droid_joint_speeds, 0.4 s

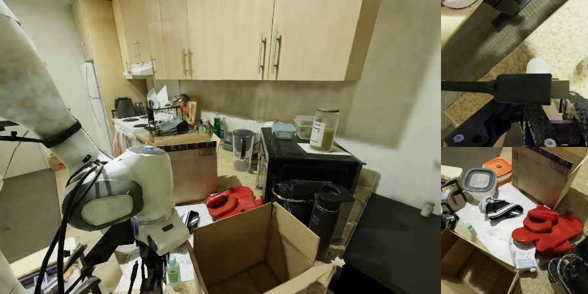R joints -24 -8 -5 -168 -19 156 33, 273 -160 142, -11 -8 -99, 68 72 -13, 27. Camera 187 -458 611, 65 67 -36, 72 -70 0

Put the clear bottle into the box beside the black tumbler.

[0.17, -0.57, -0.13, 0.11, 0.03, -0.60, -0.77, 0.99]
